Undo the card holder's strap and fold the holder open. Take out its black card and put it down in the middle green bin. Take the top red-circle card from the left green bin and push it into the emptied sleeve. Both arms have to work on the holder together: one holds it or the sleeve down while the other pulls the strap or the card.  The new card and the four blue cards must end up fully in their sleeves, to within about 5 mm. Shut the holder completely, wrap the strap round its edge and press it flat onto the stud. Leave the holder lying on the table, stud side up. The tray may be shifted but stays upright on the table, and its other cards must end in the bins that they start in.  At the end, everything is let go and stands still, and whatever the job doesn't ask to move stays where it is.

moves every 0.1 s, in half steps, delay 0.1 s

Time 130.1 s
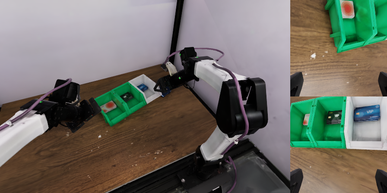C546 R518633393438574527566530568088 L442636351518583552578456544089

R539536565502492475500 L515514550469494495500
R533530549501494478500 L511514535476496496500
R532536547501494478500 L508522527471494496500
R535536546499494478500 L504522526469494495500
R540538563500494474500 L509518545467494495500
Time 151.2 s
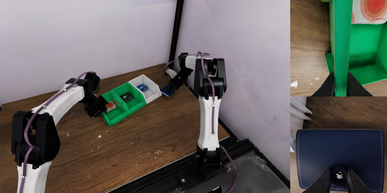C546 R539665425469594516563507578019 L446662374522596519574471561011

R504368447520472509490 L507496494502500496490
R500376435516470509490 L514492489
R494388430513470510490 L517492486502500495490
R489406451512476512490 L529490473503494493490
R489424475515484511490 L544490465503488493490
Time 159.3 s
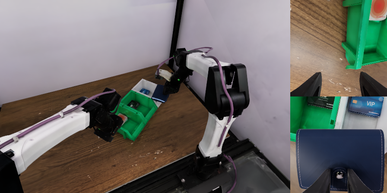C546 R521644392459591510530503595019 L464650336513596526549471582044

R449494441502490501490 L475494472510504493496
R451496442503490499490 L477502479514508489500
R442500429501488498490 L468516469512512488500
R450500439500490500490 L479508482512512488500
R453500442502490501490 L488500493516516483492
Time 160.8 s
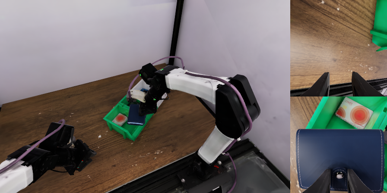C546 R492644360458591500504502600019 L446655315540583539554445563021

R455510443502490501490 L491504485520524480500
R457510448504492502490 L497498488522526479493
R454514449504494502490 L495498487523528477493
R445518437504490502490 L486506477524530475495
R454518445502492501490 L493500482520526480500
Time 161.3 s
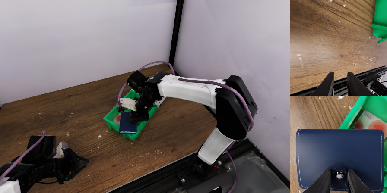C546 R482646348458591496494502600019 L440658309551575542552434554015

R457522448502492501490 L495498481522530479494
R454528449500494500490 L495496476523532477494
R446534439501490498490 L484504467522532475500
R456534446499492497490 L494504469516528479500
R454532449501492498490 L498504464517530477495
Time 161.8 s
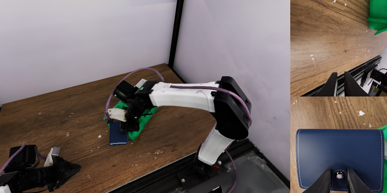C546 R473648337458591491484502599019 L434659305562565544550424542008

R449526452502494501490 L498506460518532475495
R439526440502490501490 L488508453519532471500
R446520448502490501490 L497504462516526474500
R441516455503492503490 L510490476515522480500
R439514456504492506490 L515476496519516486500
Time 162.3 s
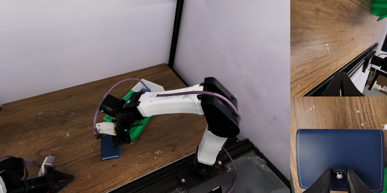C546 R466653327461591488477503597019 L431663298572557539547418532000

R430520445504488506490 L511476505514510489500
R428538440503482503490 L509480510509506489500
R430550450503480503490 L506482511507504488500
R443548466504484506490 L503484512505502489500
R453550477504484506490 L502488510503500493500
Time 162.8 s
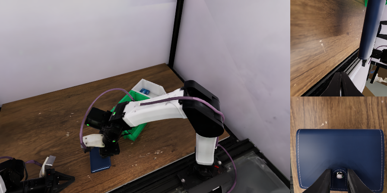C546 R455660317464592484468504595019 L433660298576553538546415525000

R460544482503484508490 L502492505
R463542486503482508490
R467540486503482508490
R470530483500482509490
R475522482500486509490
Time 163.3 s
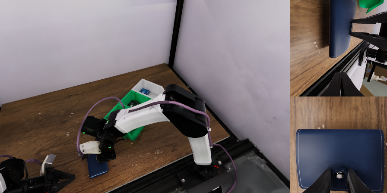C546 R452669317465592483462503593019 L433659299577550539544414524000

R479518484500488509490
R483518484501492507490
R488520484499492506490
R490524483500492504490
R496530485499494502490 L498504499
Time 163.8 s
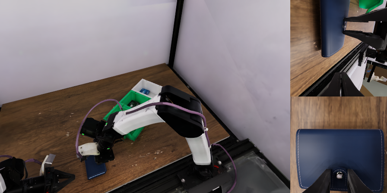C546 R449670317462591483460501592019 L433659299577550539544414524000

R498528484499494502490 L498504499
R503524484500494500490
R505518483500494500490
R505518483498494499490
R505518483498494499490
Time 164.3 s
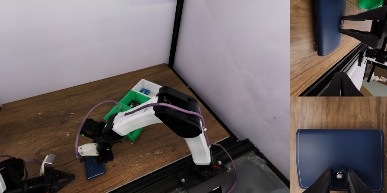C546 R448672317462591483460501592019 L433659299577550539544414524000

R505518483498494499490
R505516485
R506514485
R506514487
R507514488
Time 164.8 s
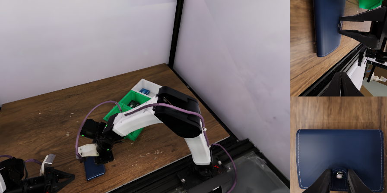C546 R448672316461590482459500591019 L433659299577550539544414524000

R507514488
R507514490
R508514491
R508514491
R508514491
R508514491
R508514491
R508514491
R508508491 L522516514
R509504489 L541532527
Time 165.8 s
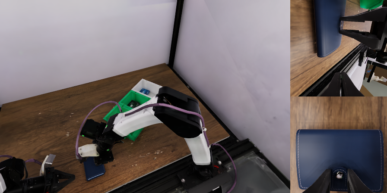C546 R448672316460590482459500591019 L433660299577551539545414525000

R508502491 L546536529
R508502491 L536534538
R508502491 L522526549506492501500
R508502491 L520524548506492501500
R509502489 L513526536504494500500
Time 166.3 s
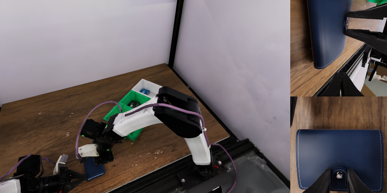C546 R448672316460590482459500591019 L443668302578552534545415525000

R508502491 L503524528506492501500
R508502491 L497514521508494501500
R509502495 L498514514508496501500
R509502504 L497512512508498501500
R508502506 L499514506
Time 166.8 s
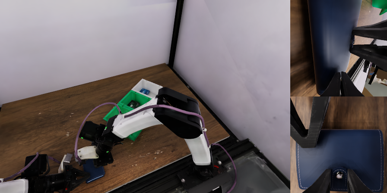C546 R447672314461590481457500590019 L443672304577551537545414526000

R508502506 L500516504
R507502505 L500516504
R507502505 L498518504
R507502505 L497518501
R507502505 L496518498498496505500
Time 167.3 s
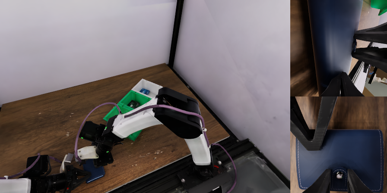C546 R447672314461590481457500590019 L444673306579548538542412522000

R507502505 L495518496495496507500
R505500502 L495518496495496507500
R506502501 L495518496495496507500
R506502501 L495518496495496507500
R506502501 L495516496495496507500
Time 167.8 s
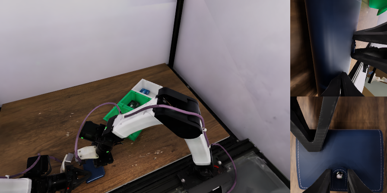C546 R447672314461590481457500590019 L444673306580547538542412521000

R506502501 L495516496495496507500
R506502501 L495516496495496507500
R506500501 L495516496495496507500
R504500500 L495516496493496506500
R504500500 L495516496493496506500
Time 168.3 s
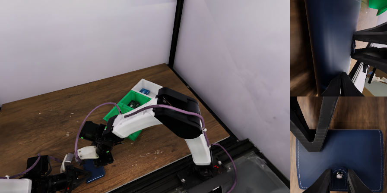C546 R448672314461590481457500590019 L444673306580547538542412521000

R504500500 L493516495493496506500
R504500500 L493516495494496508500
L494516493494496508500
R504500502495500511490 L494516493492496508500
R504496502490500524490 L494516493492496508500
R504494500484500537490 L494516493493496506500
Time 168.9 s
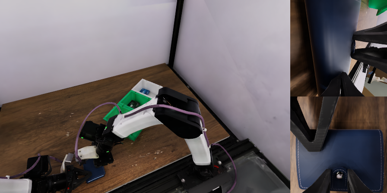C546 R448672314458588479457501590019 L444673306580547538542412521000

R503494499482500542490 L494516493493496506500
R500494500481500544490 L494516493493496506500
R500492500480500546490 L494516493493496506500
R500494500480500546490 L493514495493496506500
R498492499480500546490 L493514495493496506500
